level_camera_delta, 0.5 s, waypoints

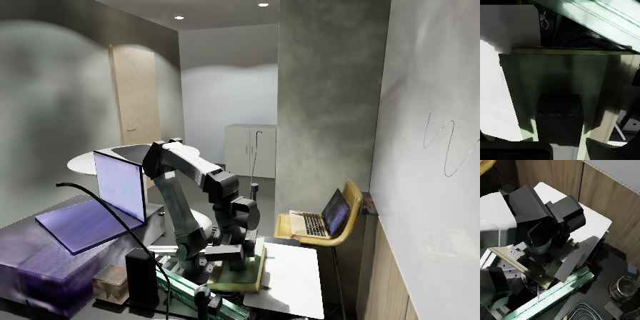R 3 471 737, 21 96 16, -97 18 18, 74. Camera 585, 0 25 97, 100 0 0

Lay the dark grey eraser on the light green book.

R487424486492501501499
